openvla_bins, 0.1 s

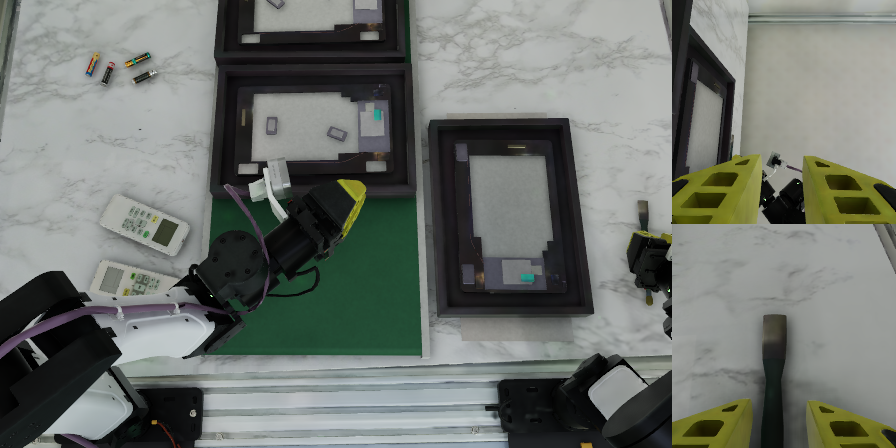R 463 21 856, 9 -51 86, 100 8 -6, 27. L 28 -40 737, 76 -61 20, 0 -31 -95, 19. Camera 856, -3 -30 -95

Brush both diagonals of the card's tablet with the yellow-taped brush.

127 128 128 128 128 128 77 128 128 128 128 128 128 55
